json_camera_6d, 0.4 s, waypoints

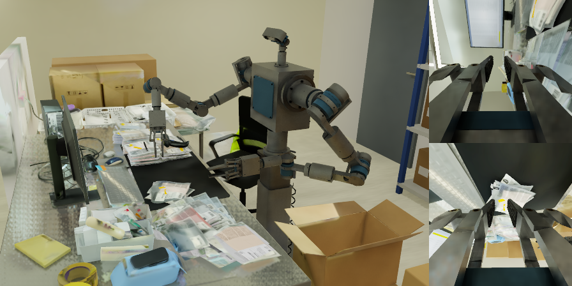R -268 55 1958, 7 99 -11, 99 -5 14, 26. L -13 125 1728, -96 16 -24, 7 93 36, 24. Camera 886, 0 -94 -34
{"right": {"position": [-0.268, 0.055, 1.958], "rotation": [-0.136, 0.123, 0.983, 0.988, -0.053, 0.143], "gripper": 0.026}, "left": {"position": [-0.013, 0.125, 1.728], "rotation": [-0.277, -0.327, 0.903, 0.066, 0.932, 0.358], "gripper": 0.024}}

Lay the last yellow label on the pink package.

{"done": true}
